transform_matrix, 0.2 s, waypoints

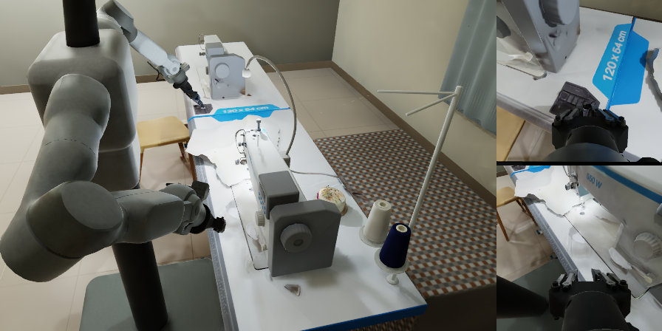R 271 -147 79, 33 52 -79, 85 -53 0, 32. L 325 783 34, 51 19 -84, 37 -93 1, 19. Camera 191 -940 857, 17 80 -57, 98 -21 0
right matrix: 0.413 0.851 0.325 0.271 0.670 -0.526 0.524 -0.147 0.617 0.001 -0.787 0.079; gripper: 0.032
left matrix: 0.778 0.372 0.507 0.325 0.318 -0.928 0.194 0.783 0.543 0.010 -0.840 0.034; gripper: 0.019

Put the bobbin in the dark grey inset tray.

right matrix: 0.413 0.850 0.325 0.271 0.670 -0.526 0.524 -0.147 0.617 0.002 -0.787 0.079
left matrix: 0.778 0.376 0.504 0.327 0.317 -0.927 0.203 0.802 0.543 0.002 -0.839 0.027; gripper: 0.012
